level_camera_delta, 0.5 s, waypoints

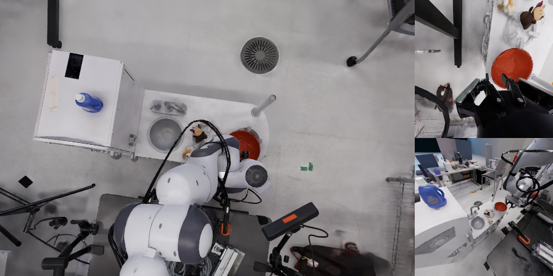R 141 1347 11, -2 100 9, 0 -9 100, 41. Camera 1474, 0 100 10, 100 0 0

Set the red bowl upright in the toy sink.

R503501498500500497501
